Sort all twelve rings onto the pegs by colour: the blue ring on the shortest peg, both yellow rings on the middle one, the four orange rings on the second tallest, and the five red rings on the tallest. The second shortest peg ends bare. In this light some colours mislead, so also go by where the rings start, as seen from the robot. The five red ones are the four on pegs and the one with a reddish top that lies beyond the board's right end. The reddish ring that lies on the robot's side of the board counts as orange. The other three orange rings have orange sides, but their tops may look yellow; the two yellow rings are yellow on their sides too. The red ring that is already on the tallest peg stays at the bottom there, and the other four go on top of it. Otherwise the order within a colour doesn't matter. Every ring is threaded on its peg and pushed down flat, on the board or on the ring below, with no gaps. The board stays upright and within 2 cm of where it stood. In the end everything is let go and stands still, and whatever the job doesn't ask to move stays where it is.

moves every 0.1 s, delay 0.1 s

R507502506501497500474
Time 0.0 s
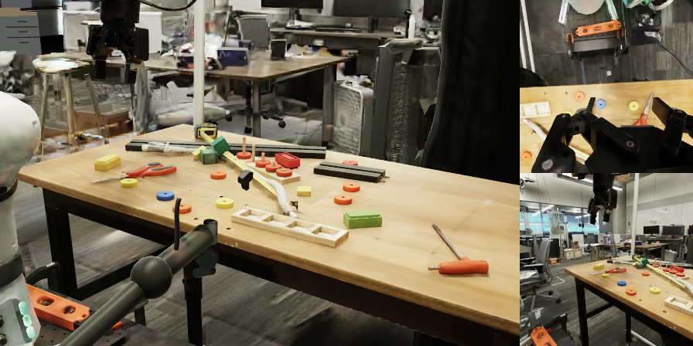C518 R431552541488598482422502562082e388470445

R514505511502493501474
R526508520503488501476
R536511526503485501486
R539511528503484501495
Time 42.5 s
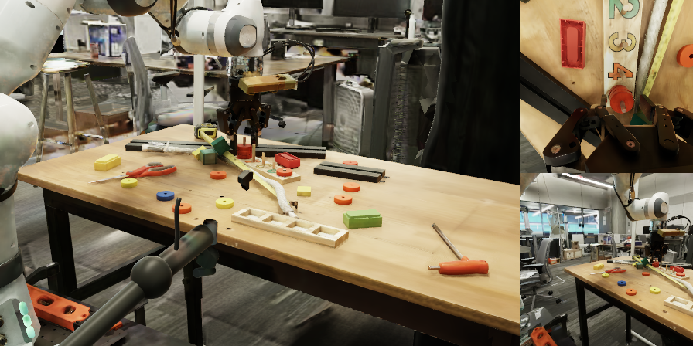C518 R491601613500600500418500443051e434502512

R498487498
R498476497
R498466496
R504465486499500501505
R510469477498500501505
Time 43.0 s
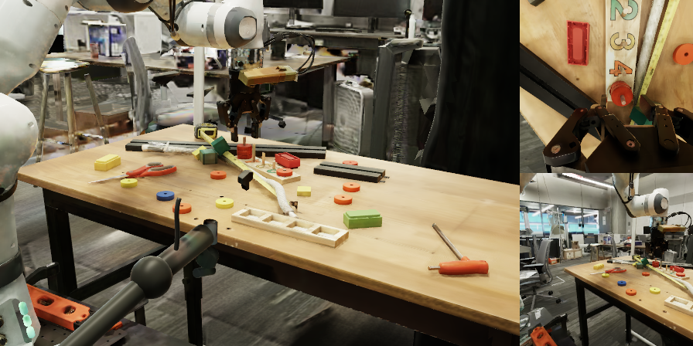C518 R492595613501600501418502444051e434500510

R517480466
R521490459
R521498456498498502500
R520501454498497502500
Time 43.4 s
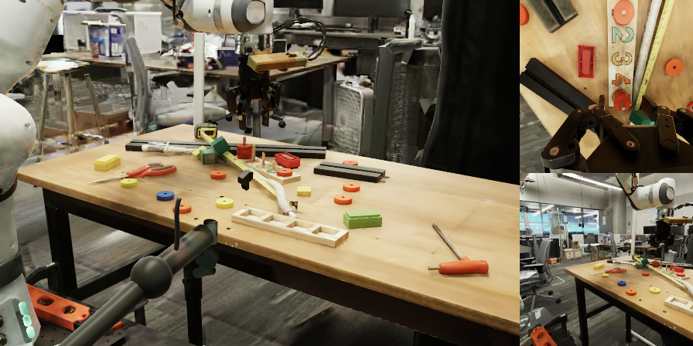C518 R498588607502600501416502445056e434496506

R519501454499497502500
R518501456
R519501457
R517502460
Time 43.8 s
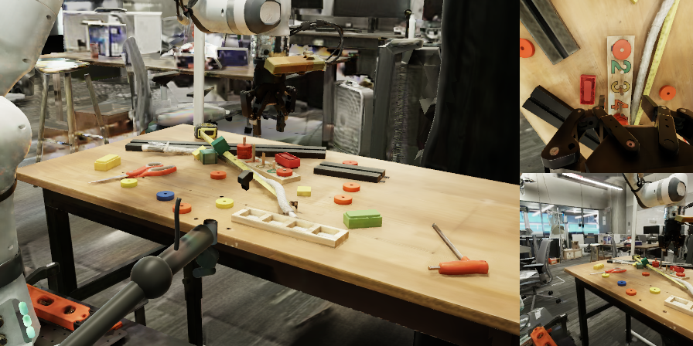C518 R507588594501600499417500445056e436493501

R515503465
R508503474
R504507480
R502510485
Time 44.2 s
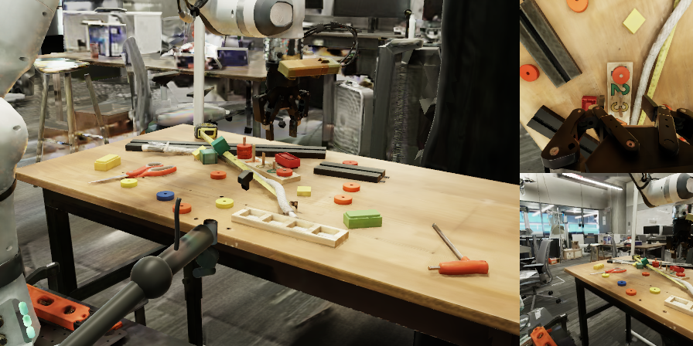C518 R513589585501600498417500445056e437491497

R501511487
R501511488
R501509489
R500509492
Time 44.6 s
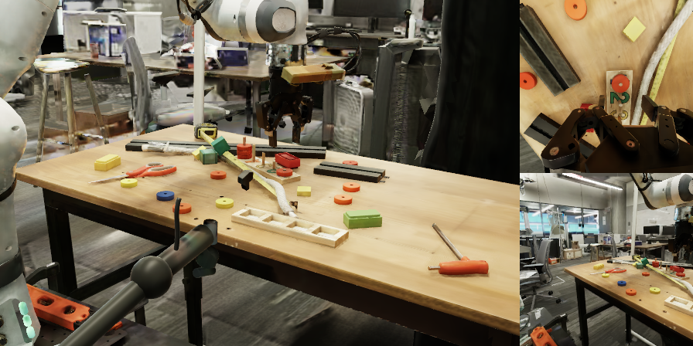C518 R514591582501600498417500444056e438491497

R498509494
R497510496
R497510497
R498508497
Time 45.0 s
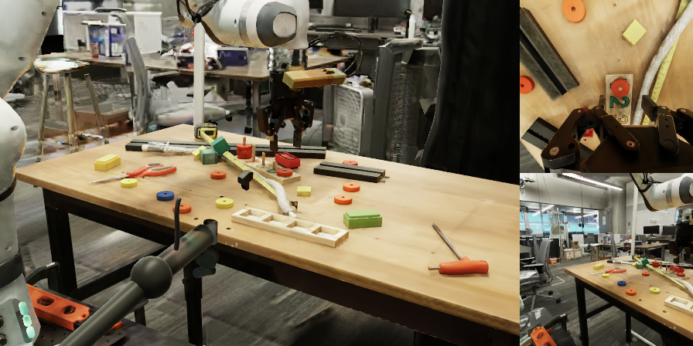C518 R515594581501600498417500444056e438491496

R498506498
R499504498
R499503498
R499503498
R499503498
